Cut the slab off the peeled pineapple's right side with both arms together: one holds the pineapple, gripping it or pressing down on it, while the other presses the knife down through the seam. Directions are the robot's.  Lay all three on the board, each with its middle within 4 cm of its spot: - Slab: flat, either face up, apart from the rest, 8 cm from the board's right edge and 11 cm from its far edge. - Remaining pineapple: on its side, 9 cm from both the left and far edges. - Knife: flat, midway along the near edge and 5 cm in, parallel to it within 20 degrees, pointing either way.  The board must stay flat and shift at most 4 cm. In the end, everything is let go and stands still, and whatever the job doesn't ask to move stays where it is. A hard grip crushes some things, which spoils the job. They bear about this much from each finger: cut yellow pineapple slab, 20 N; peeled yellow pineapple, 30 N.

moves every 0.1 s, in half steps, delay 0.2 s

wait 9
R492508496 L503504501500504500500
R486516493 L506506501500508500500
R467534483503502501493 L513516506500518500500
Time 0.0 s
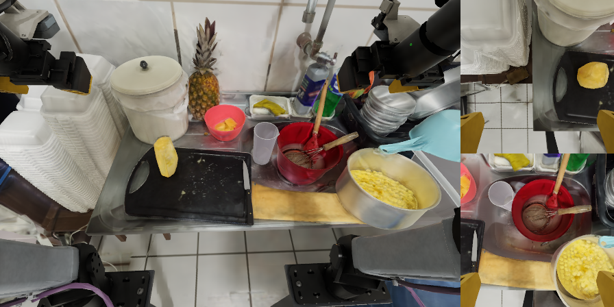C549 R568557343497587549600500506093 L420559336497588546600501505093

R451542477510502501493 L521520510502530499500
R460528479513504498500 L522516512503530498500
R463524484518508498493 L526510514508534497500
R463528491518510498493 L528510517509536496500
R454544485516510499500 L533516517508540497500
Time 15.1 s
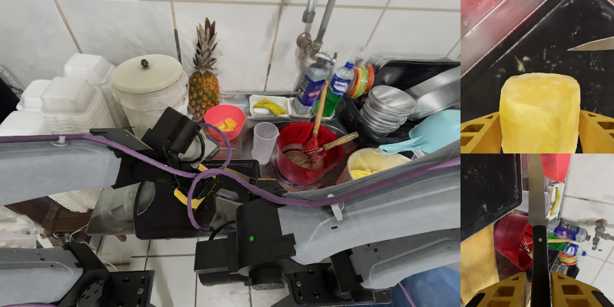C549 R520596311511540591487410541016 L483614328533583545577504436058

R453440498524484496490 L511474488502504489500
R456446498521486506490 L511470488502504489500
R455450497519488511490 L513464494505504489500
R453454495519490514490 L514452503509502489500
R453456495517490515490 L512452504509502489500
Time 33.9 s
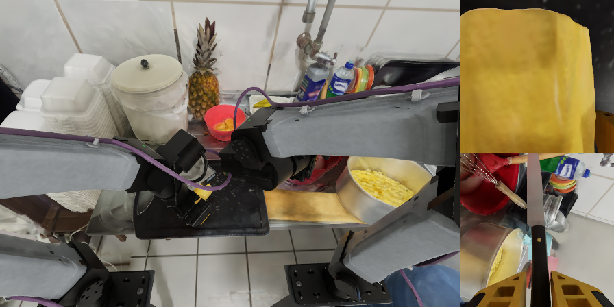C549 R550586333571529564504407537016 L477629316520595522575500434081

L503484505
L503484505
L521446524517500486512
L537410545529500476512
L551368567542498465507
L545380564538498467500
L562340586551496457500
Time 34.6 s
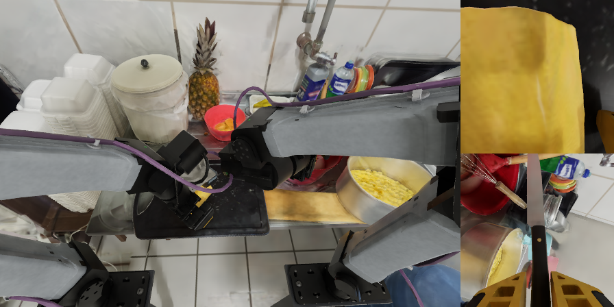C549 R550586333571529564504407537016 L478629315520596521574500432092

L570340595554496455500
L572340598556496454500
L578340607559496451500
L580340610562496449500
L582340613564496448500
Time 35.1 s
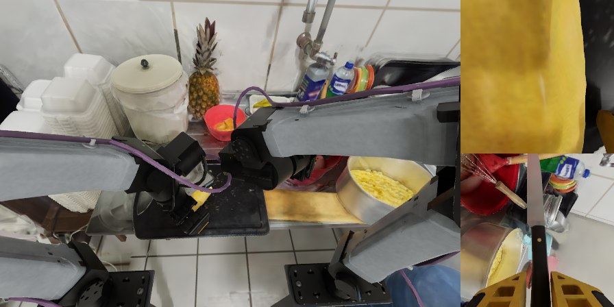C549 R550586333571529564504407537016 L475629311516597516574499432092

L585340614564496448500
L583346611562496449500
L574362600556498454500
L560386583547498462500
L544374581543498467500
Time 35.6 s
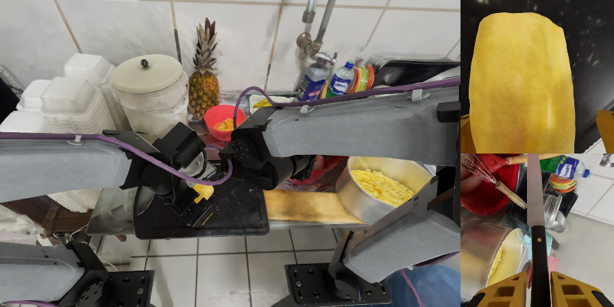C549 R550586333571529564504407537016 L479620317524594525574499433092

L532360577539500469500
L505352576531502477500
L478364560520506487500
L460378548510508493500
L454388540506512498500
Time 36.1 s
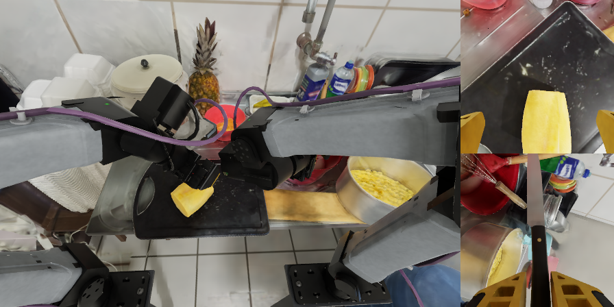C549 R550586333571529564504407537016 L481596331535583544578500438092

L462410530503514501500
L473436525501516502500
L489476509497516502500
L502496503498516501500
L511498502502514499500
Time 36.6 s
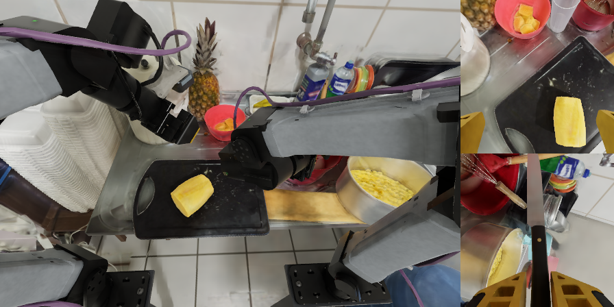C549 R550586333571529564504407537016 L471578339536582545579500438092

L513494508506510498500
L512492514508508497500
L510490515508508497500
L510492515508506497500
L508490516508504497500
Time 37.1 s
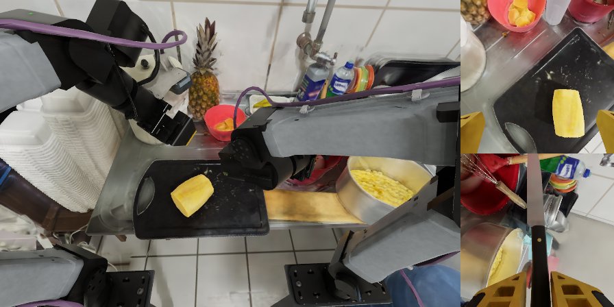C549 R550586333571529564504407537016 L471579337537583541576498435092

L507488514508502497500
L506488513508500497500
L504492509506500498500
L502496506
hold
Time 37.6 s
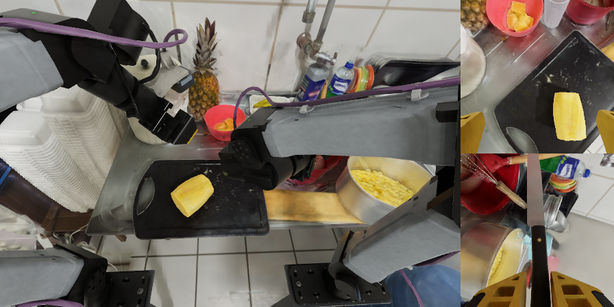C549 R550586333571529564504407537016 L472578338538582543575499434092

hold
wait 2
R507498503500504500490
R515496504501508502490
R534490508504518507490 L501502497
R549486513508526509490 L501502494
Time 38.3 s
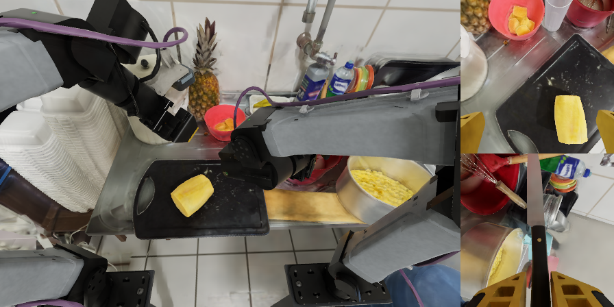C549 R551586333572529563505407537016 L472578339539581543575500434092

R567482513513534513490 L507510478495492503495
R575476512517538515490 L511518462489484505495
R575474508520538516490 L515530440482474509491
R570472504525536517490 L512542420477464513491
R550476500523526513490 L498544425478462514493
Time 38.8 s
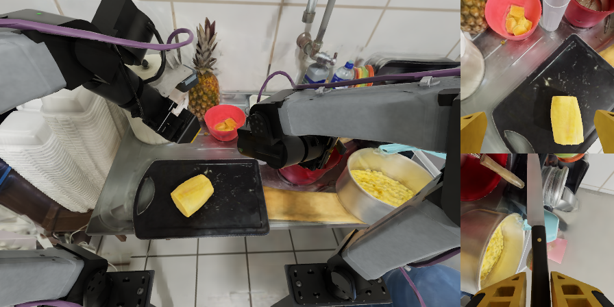C549 R564583336584530545517406530016 L476578336538582542576498435085

R539480498520520513490 L490548420475456517491
R532482498519516511490 L485550419473452520491
R528482498518514509490 L486550421474456519493
R519484499517510508490 L482554418473452520491
R508486502514504507490 L479558418472450523491
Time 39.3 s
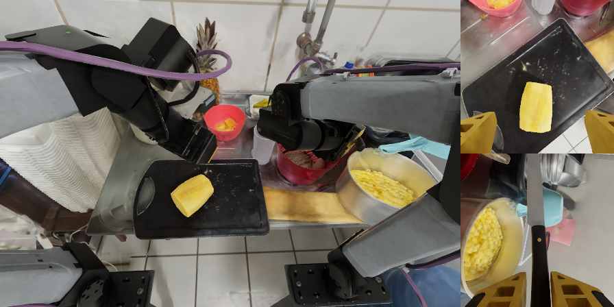C549 R574581335589531532525405520016 L484583322529588537584494446070

R506488501513502506490 L480556422475452524492
R503490501513500506490 L482568426474452527491
R501490502513500506490 L485576431474452527492
R501490502512500507490 L488578431476454528500
R501490502511500505490 L493582440479454526500
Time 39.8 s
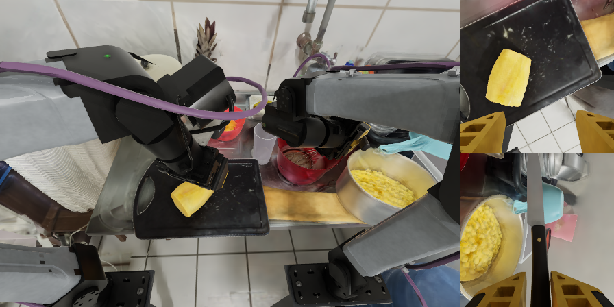C549 R575580335590531531527405518016 L489590308519594528593492465053

R500492500509500503490 L496582447482456524500
R500496500 L498586453486458522500
L493566468492466517500
L504564473494470513500
L513568472493470512500
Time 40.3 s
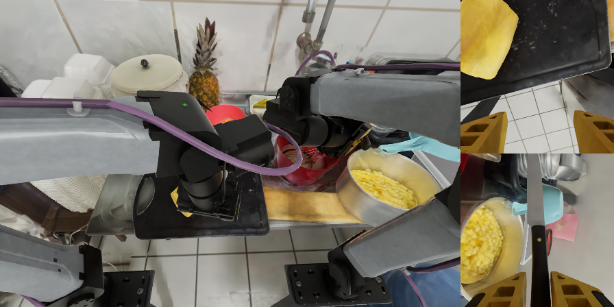C549 R575579335589532532529405514016 L494604298506598517599497484053

L518580466492472513500
L517588465491472511500
L515586464489472509500
L506578472494478509500
L496572479494484509500
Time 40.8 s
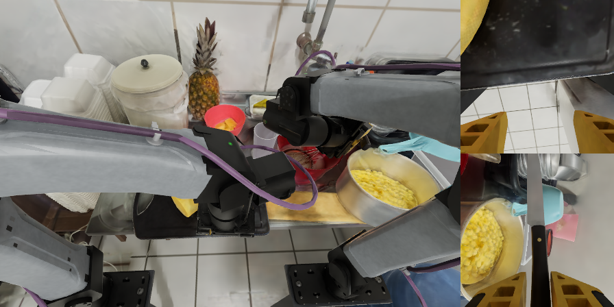C549 R575579335589532532529405514016 L502616294503599513600498498053

L483572485497488509500
L476572489498492511500
L473566489498494511500
L475558491499496510500
L473540492499496510500
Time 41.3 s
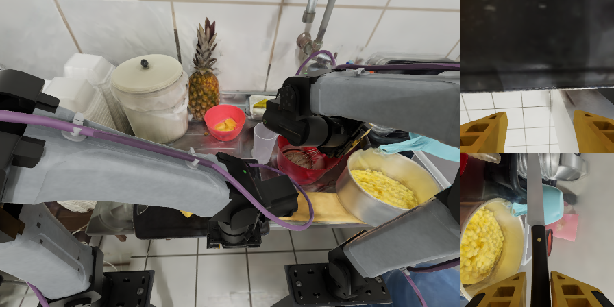C549 R575579335589532532529405513016 L504627293503599512600497503053

L470530494501496512500
L464524500499498513500
L455522504498500516500
L448522508498502516500
L444520513498504516500
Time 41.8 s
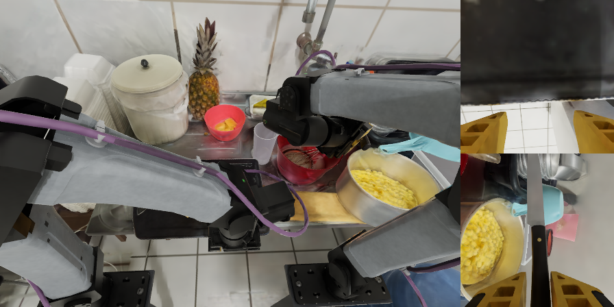C549 R575579335589532532529405513016 L505630293505599512600495503053

L442516517498504516500
L441512520500506514500
L443508526503506515500
L443506526504508514500
L444502528505508511500
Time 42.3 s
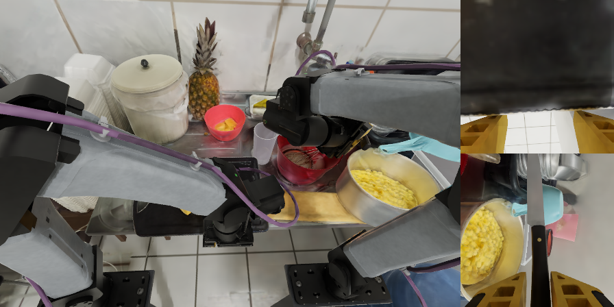C549 R575579335589532533529405513016 L501632296503600509600497502052

L443500526505508511500
L444500528506508513500
L446500526506510513500
L444502528508510512500
L439502535510508515500
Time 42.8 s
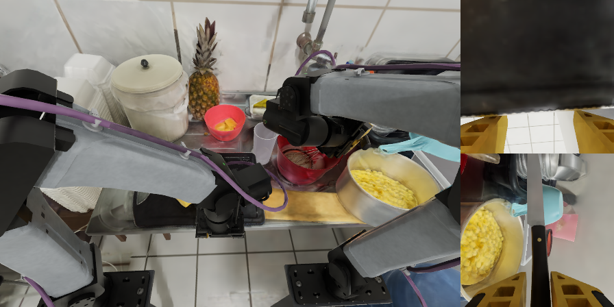C549 R575579335589532533529405513016 L498632299505600506600495498052

L438504541513506516500
L438506544517504518500
L438506544520502520500
L439508543523500523500
L449506531525500524500
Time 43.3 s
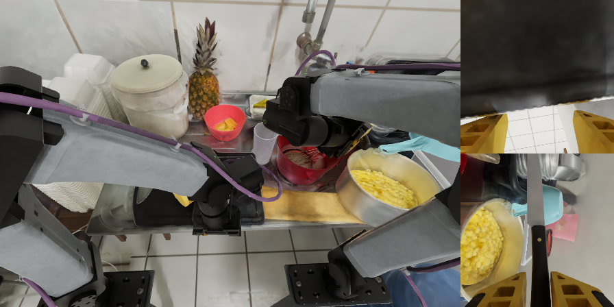C549 R575579335589532533529405513016 L497631299510600499599490494051

L457504519525498524500
L464500507525498524500
L472496497524498522500
L471472500520494520500
L473450499514494517500
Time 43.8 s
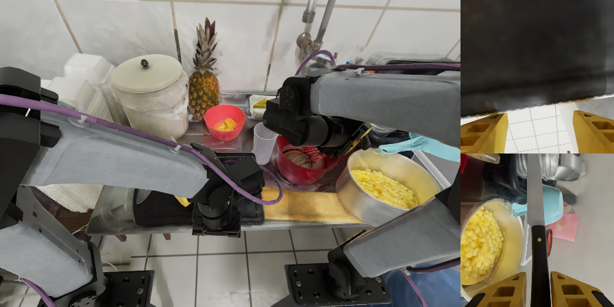C549 R575579335589532533529405513016 L497632299507600505599494492051

L472420502510494515500
L467404498507494514500
L456404491505496518500
L446410488503496522500
L443412487501498523500
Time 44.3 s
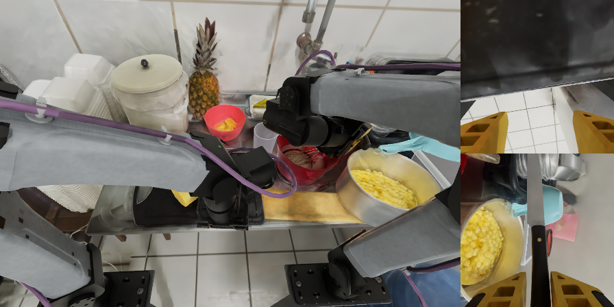C549 R575579335589532533529405513016 L501618301510599511599491493051

L443428487499498524500
L436442502501506523500
L428456514499514524500
L417472538499528524511
L414480559500538522511
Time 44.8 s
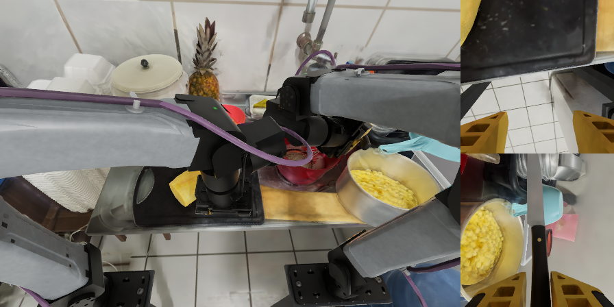C549 R575579335589532533529405513016 L499605302509599511599492490051

L427488541498536518506
L433492537497544517509
L437492539496550515509
L444494535494542513505
L443496540493546514510
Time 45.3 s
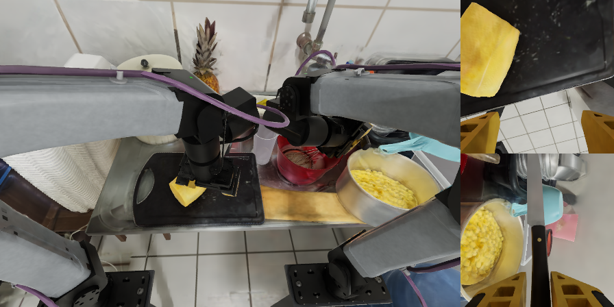C549 R575579335589532533529405513016 L490603315507599512596497472070

L447504540490550514510
L450508533488544515505
L453510527487542513508
L461510517487540513508
L463508513486536512505
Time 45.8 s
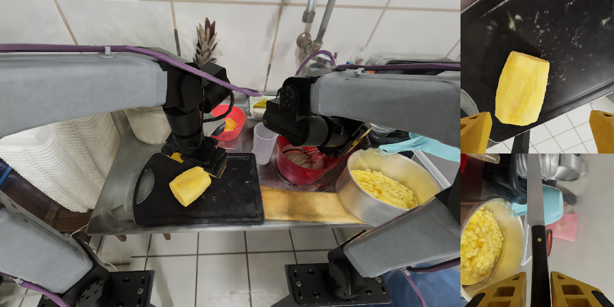C549 R575579335589531533529405513016 L483602328507599512588500452084

L464510507486530512500
L469510497484524513500
L473508492483520511500
L475508488485516510500
L472510487485514510500
